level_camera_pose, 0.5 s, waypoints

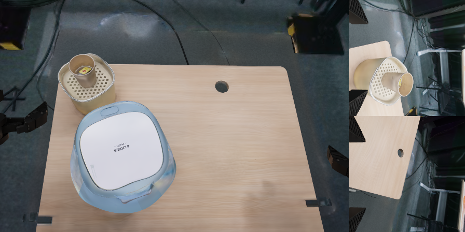R 455 643 244, -30 59 75, 93 -1 38, 108. L -317 655 336, 23 58 78, 97 -2 -26, 108. Camera 855, 6 91 41, 100 -7 0
R614661311470559575593499538108 L421664334523558578597498474108

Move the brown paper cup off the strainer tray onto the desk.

L443660347525556579595499470102
